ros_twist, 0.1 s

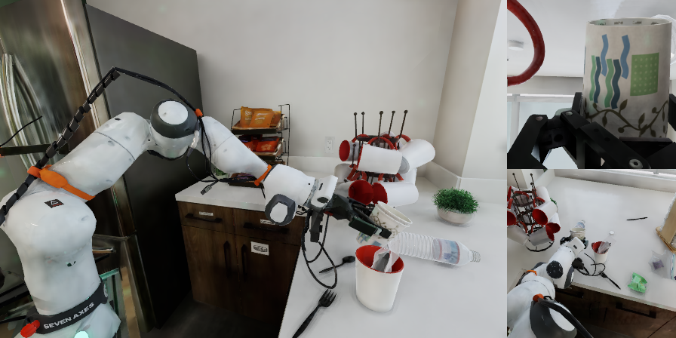R 696 -362 109, 54 -73 -41, 80 60 -1, 79. Camera 130 -565 426, 56 79 -27, 81 -59 -5

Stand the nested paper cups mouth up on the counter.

twist: {linear: {x: 0.000, y: 0.000, z: 0.000}, angular: {x: 0.00, y: 0.00, z: 0.00}}
gripper: {position: 0.080}
